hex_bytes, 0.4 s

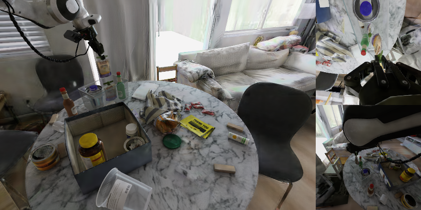R -310 276 864, 25 95 20, -68 2 73, 15. Camera 551, 0 57 82, 100 0 0

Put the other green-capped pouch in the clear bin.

87E85AA927BA7F9759FFF
